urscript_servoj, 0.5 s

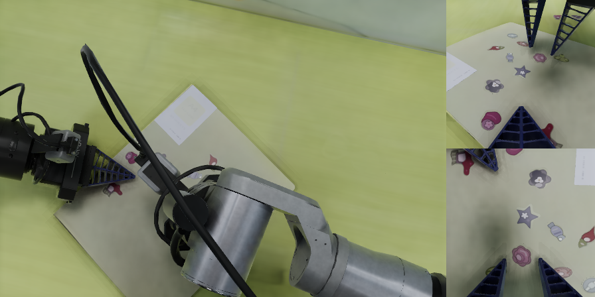R joints -45 -20 64 -106 -30 81 -69, 274 59 37, 20 31 -93, 87 -49 2, 37. L joints -41 55 -85 -52 0 -64 54, 301 171 26, 6 -92 -38, -100 -7 0, 0. Camera 162 -12 823, 26 5 -96, 21 -98 0
servoj([-0.7819, -0.3514, 1.1233, -1.8570, -0.5264, 1.4192, -1.1974]) # right
rq_move(164) # right
servoj([-0.7139, 0.9544, -1.4860, -0.9091, 0.0043, -1.1248, 0.9508]) # left
rq_move(255) # left

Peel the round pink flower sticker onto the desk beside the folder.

servoj([-0.7691, -0.3465, 1.1368, -1.8259, -0.5108, 1.3878, -1.2053]) # right
rq_move(255) # right
servoj([-0.7105, 0.9472, -1.4858, -0.8924, 0.0040, -1.1294, 0.9537]) # left
